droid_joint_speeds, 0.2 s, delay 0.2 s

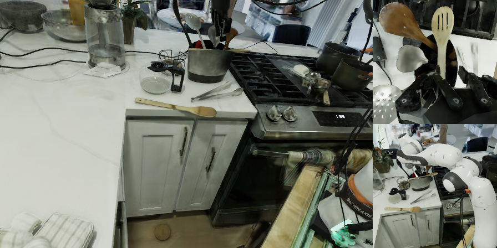R joints 2 24 -10 -75 -13 97 -65, 665 -136 204, -7 -30 -95, -87 49 -9, 45. Camera 215 635 445, 44 -64 -63, -74 -66 15

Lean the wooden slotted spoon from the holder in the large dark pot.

[-0.01, 0.02, 0.00, 0.02, 0.00, 0.00, -0.01, 0.50]
